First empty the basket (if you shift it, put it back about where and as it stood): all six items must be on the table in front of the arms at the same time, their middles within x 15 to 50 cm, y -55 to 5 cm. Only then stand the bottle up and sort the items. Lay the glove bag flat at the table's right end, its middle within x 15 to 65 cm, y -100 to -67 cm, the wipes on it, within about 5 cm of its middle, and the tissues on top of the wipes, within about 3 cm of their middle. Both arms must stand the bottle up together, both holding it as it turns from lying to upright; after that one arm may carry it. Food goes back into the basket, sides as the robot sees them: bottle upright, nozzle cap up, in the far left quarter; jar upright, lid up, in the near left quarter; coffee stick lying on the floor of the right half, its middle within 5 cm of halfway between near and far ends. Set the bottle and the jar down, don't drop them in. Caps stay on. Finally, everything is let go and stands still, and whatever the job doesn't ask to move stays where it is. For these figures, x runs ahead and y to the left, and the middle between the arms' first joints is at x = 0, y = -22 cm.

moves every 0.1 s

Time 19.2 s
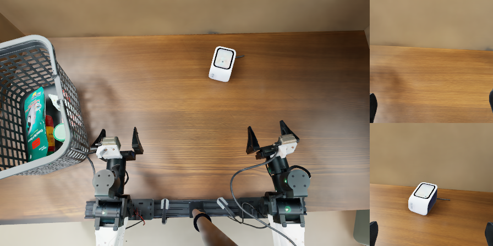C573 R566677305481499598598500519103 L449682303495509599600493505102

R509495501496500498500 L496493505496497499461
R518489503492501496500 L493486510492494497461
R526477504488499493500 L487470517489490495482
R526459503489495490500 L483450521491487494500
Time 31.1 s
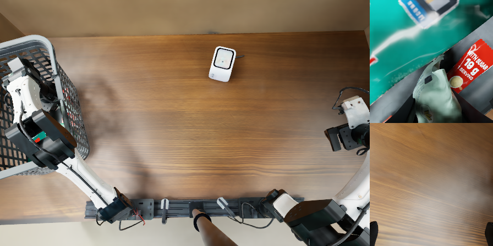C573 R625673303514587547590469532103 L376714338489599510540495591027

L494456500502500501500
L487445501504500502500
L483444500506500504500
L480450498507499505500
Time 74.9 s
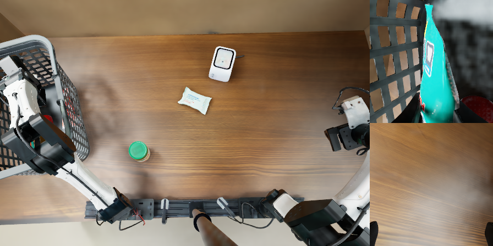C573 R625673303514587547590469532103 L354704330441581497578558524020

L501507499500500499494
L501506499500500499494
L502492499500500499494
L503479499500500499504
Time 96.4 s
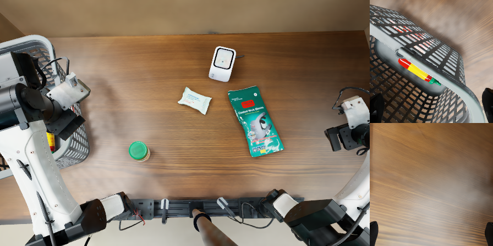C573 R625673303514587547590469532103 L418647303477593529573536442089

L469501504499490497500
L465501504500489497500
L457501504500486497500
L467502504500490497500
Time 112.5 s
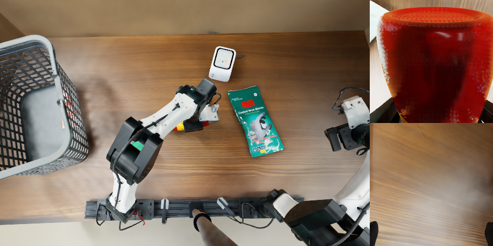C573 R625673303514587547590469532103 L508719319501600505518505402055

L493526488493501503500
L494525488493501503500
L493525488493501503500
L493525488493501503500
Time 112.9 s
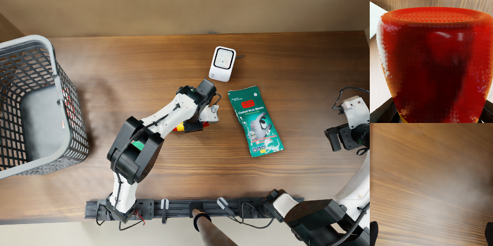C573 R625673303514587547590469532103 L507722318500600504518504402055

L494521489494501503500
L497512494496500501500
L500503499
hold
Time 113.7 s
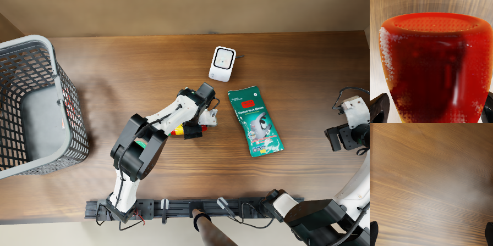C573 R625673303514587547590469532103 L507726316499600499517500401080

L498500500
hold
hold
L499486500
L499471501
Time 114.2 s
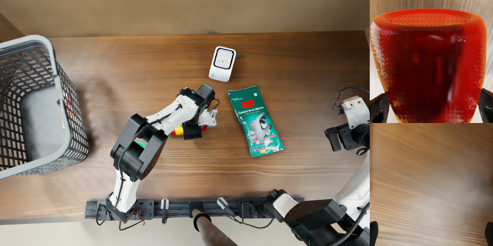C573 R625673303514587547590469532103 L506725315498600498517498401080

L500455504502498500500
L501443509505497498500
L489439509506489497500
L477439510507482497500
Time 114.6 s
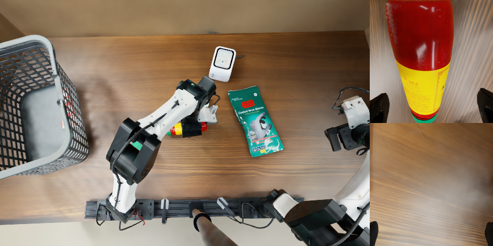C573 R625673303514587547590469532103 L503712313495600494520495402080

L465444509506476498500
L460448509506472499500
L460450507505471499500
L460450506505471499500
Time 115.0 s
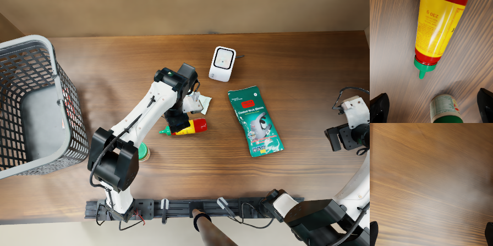C573 R625673303514587547590469532103 L490698314496600493545496411080

L459450506506471499500
L459450506506471499500
L459450505506471500500
L459451504506471500500
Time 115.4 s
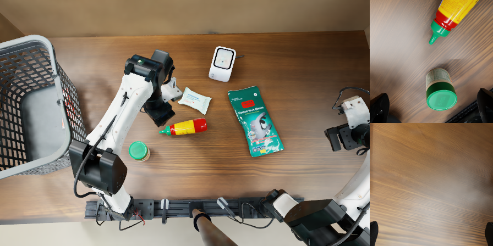C573 R625673303514587547590469532103 L476684315497600492569497428080

L460454504509472499500
L461455503513473498500
L461456501515474498500
L462456500516475498500
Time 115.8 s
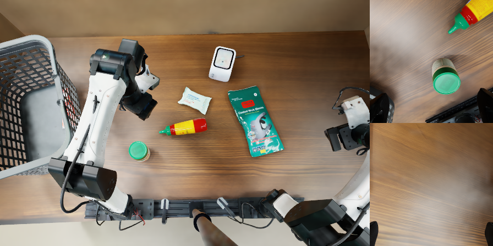C573 R625673303514587547590469532103 L465674316499600499584500446080

L461458499516475498500
L461461499515475499500
L461463498514474499500
L461465497514474499500
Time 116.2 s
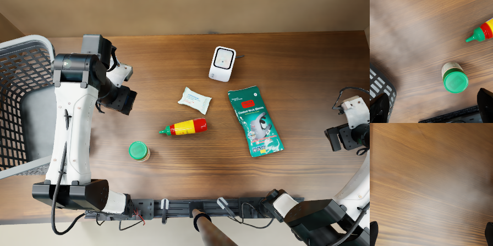C573 R625673303514587547590469532103 L451662317500599515596505473080

L460467496513474499500
L460468495512473499500
L460471495511473499500
L460473495510473499500
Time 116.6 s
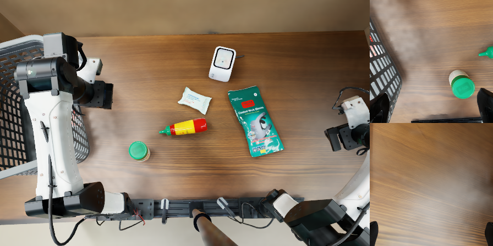C573 R625673303514587547590469532103 L439656316496597523600505497080

L460476494510473499500
L461477494510473499500
L461480494509472498500
L461480496509472498500
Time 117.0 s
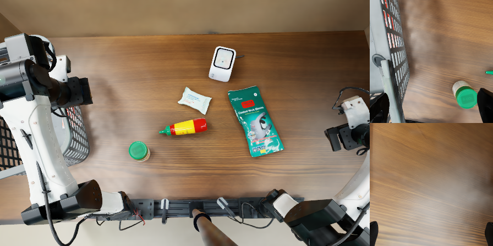C573 R625673303514587547590469532103 L423650315489595529596502528080

L461484497508472497500
L461490498506472496500
L460496499504472495500
L460499499504472495500
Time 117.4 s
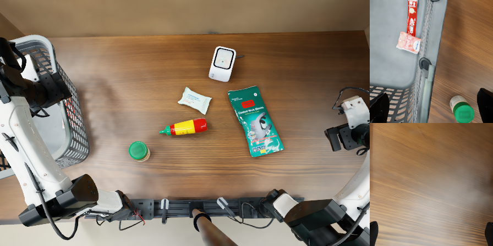C573 R625673303514587547590469532103 L410648314484594530584497554080

L462500499504472494500
L462501499504472494500
L464504500504472493500
L465508500503472492500
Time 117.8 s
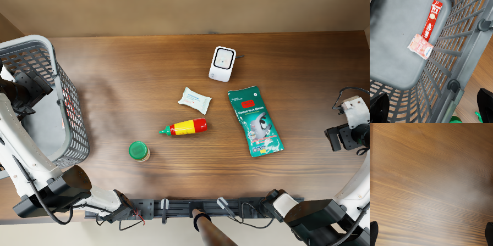C573 R625673303514587547590469532103 L399649313482594528568491573080

L468512500502472491500
L469515501502472491500
L473521502500473490500
L474525503499473489500
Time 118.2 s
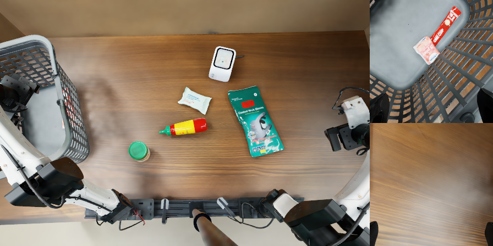C573 R625673303514587547590469532103 L388656313485597522543486589080

L478531504497474488500
L482536504495475488500
L489525503497482492500
L493528503495484492500
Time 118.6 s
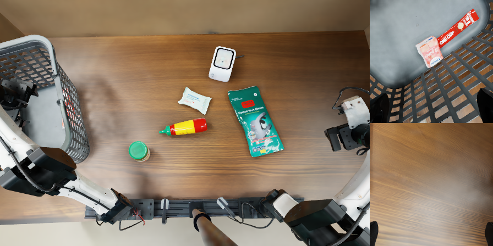C573 R625673303514587547590469532103 L384667314493599515522487597080

L496533503493485491500
L496539502492485489500
L498545502490486488500
L500545502490486489500
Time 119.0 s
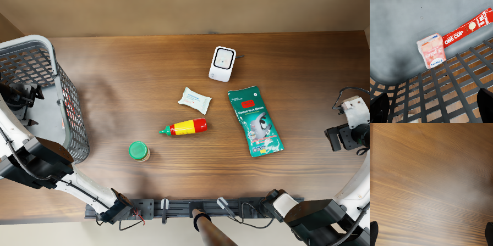C573 R625673303514587547590469532103 L383678316502600506510493599080

L500543501490486490500
L501545502492486493500
L501544503494487495500
L503540501495488496500
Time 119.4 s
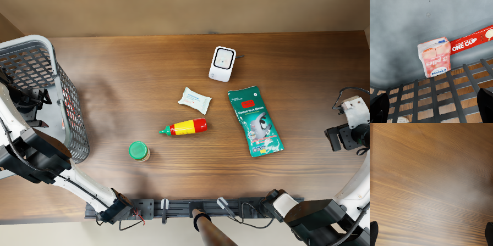C573 R625673303514587547590469532103 L383691317509600501498499600080

L503534500496489497500
L502524499496491498500
L503521499497493498500
L502520500497494499500
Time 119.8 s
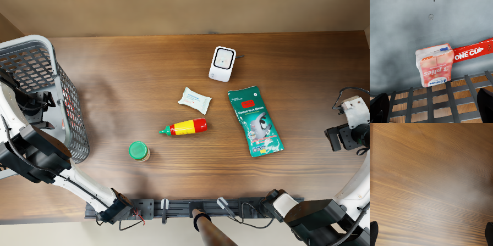C573 R625673303514587547590469532103 L383698317510599501490500600080

L503520499497494498500
L503517500497495499500
L503517500497496499500
L503517500497496499500
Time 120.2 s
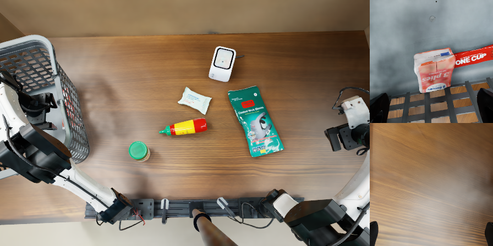C573 R625673303514587547590469532103 L383701318510599501487500599080

L504517499497496499500
L504518500497496499500
L504514499497497499500
L504511499497498499500
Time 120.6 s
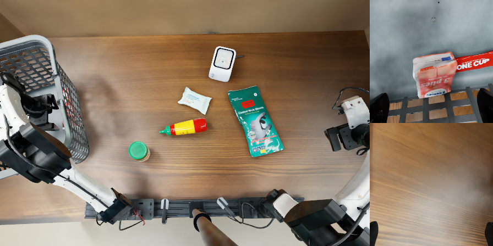C573 R625673303514587547590469532103 L383704318510599501484501599080

L504509499
L503509500
L503509500
L503509500
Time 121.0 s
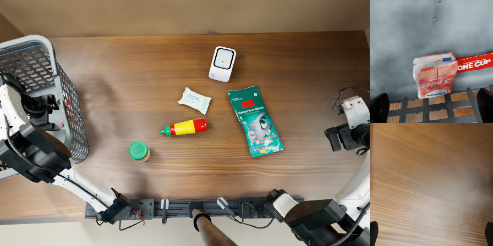C573 R625673303514587547590469532103 L383705318511599500483502599080

L503507500
L502504500
hold
hold
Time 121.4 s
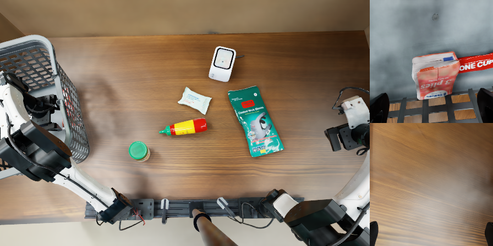C573 R625673303514587547590469532103 L384706318512599499483503598080

hold
L501511500
L503520502
L506526501
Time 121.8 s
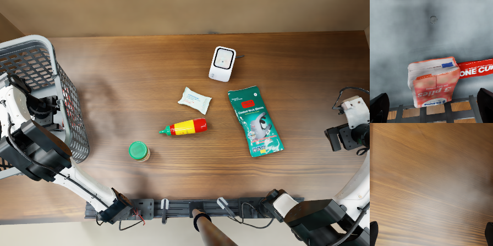C573 R625673303514587547590469532103 L384710319511599500483502598080

L506526501499501499500
L506524500
L505522499
L504515499
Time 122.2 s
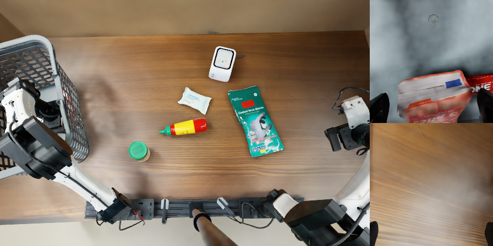C573 R625673303514587547590469532103 L386719319511599499484503599080

L503510499
L502505500
L501503500
L501501500500500500495
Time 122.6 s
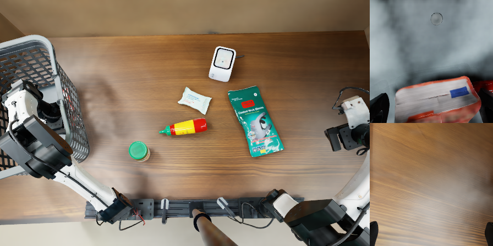C573 R625673303514587547590469532103 L387721319512599499484503599079

L500500500500500500495
L500500501500500500494
L500500500500500500494
L500500500500500500494
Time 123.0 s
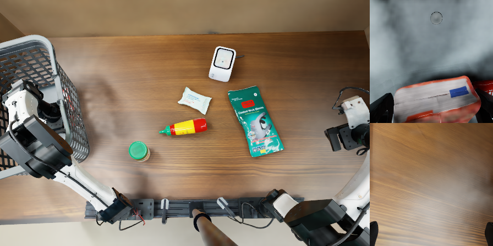C573 R625673303514587547590469532103 L387721319512599499484503599072

L500500500500500500494
L500500500500500500494
L500500500500500500494
L500500500500500500494
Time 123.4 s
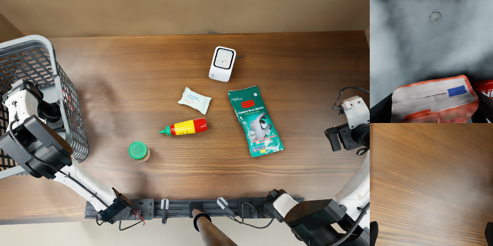C573 R625673303514587547590469532103 L387721319512599499484503599062

L500500500500500500494
L500500500500500500494
L500500500500500500494
L500500500500500500494
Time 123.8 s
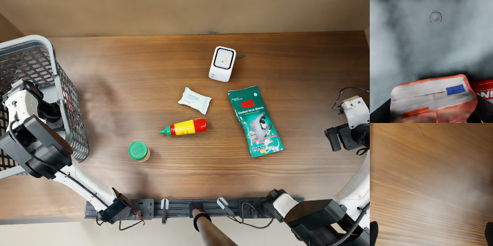C573 R625673303514587547590469532103 L387721319512599499484503599055

L500500500500500500494
L500500500500500500494
L500500500500500500494
L500500500500500500494
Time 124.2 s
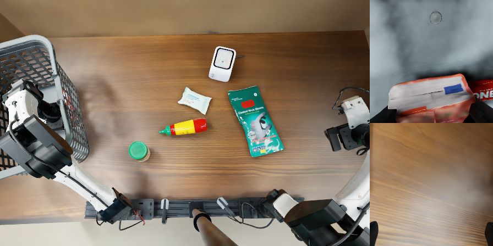C573 R625673303514587547590469532103 L387721319512599499484503599046

L500500500500500500494
L500500500500500500494
L500500500500500500494
L500500500500500500495
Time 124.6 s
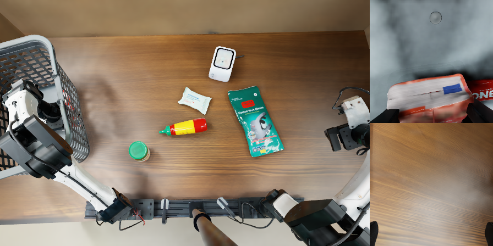C573 R625673303514587547590469532103 L387721319512599499484503599043

L500500500500500500495
L499487500500500500507
L499474499
L491456500
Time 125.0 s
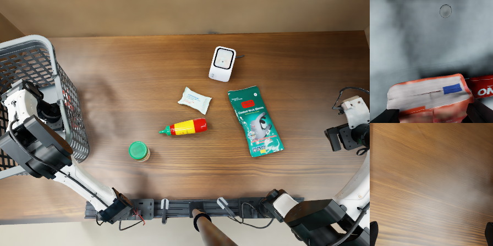C573 R625673303514587547590469532103 L388719317514599496484507598043

L481441503503500502500
L475439503505500504500
L473446501505500504500
L479468498504500503500
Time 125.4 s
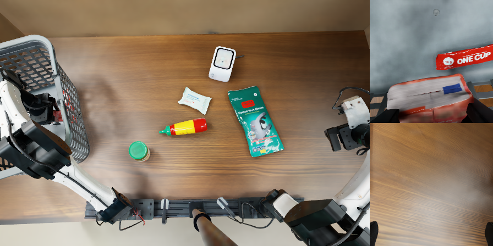C573 R625673303514587547590469532103 L384701318513599497483505598043

L485484499503501502500
L492494498
L494494499
L493492499
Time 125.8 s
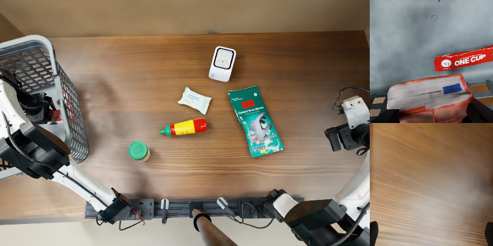C573 R625673303514587547590469532103 L383701318513599498484505599043

L493491499
L494493499
L497496499
L499498500
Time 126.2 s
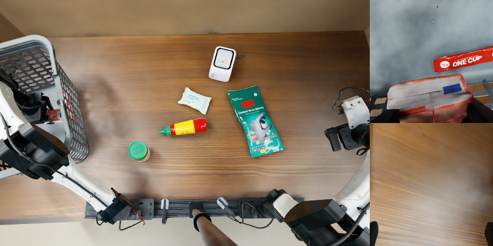C573 R625673303514587547590469532103 L381699318512599499484503599043

hold
hold
L499484500501503501500
L499469500501506501500
L496454502507510506500
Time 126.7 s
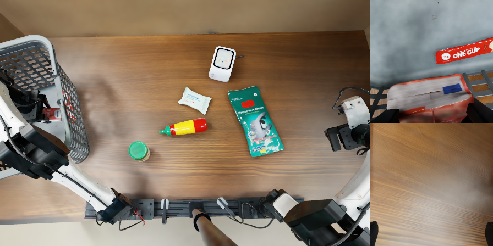C573 R625673303514587547590469532103 L381692318512599499488502599043

L494450503511513511500
L497445501513515514500
L498431499516515517500
L499422498517516520500
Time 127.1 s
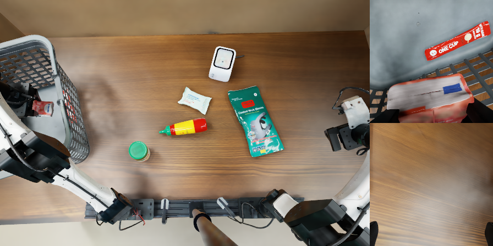C573 R625673303514587547590469532103 L379678319501599510502490599043

L500423497517516520500
L506432496514518520500
L511439495511519519500
L519445495508521518500
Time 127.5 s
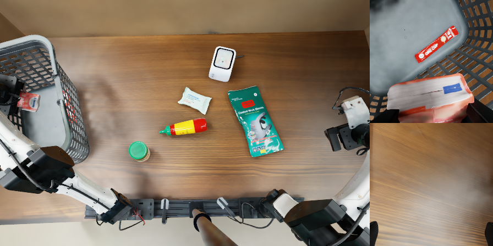C573 R625673303514587547590469532103 L380658318486596526521478595043

L526449495506523518500
L537458495504525516500
L543464494502526514500
L533477493501519510500
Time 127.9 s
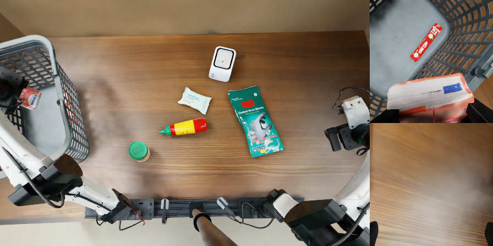C573 R625673303514587547590469532103 L390645318480592535546478586043

L535488493498518508500
L539496493496519506500
L537497496497518506500
L539497493498518505500
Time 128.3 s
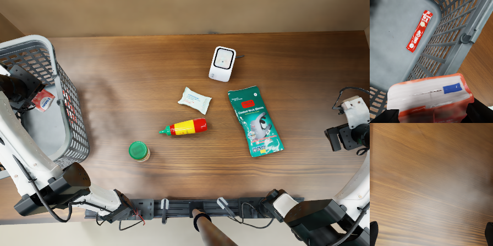C573 R625673303514587547590469532103 L401644317483592535562483576043

L541498491497518505500
L539499493497517504500
L540502493497518504500
L542506490496518503500
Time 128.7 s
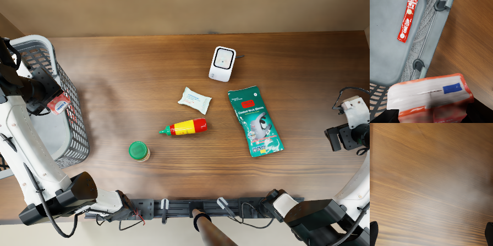C573 R625673303514587547590469532103 L414645315487593534576487564043

L541506490497517503500
L541507490497517502500
L542509490497517502500
L541510491496517501500
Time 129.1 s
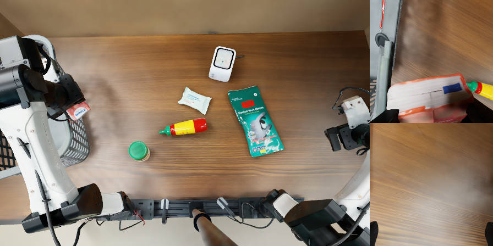C573 R625673303514587547590469532103 L428648313494595531586490549043

L541513491496517501500
L540515490495516500500
L541516489495516500500
L540517489494515500500
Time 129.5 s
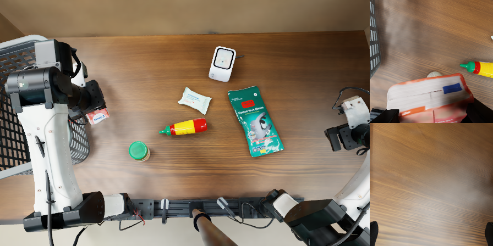C573 R625673303514587547590469532103 L441653311500597525594492533043

L540519488493515500500
L540520488493514499500
L526514490495509500500
L526515491495508500500
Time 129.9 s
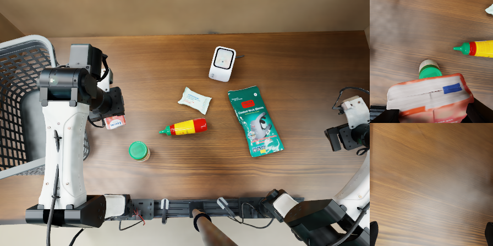C573 R625673303514587547590469532103 L452659309504599516598493519043

L530520490493508500500
L536526489490510500500
L525520492492506500500
L525523494491506500500
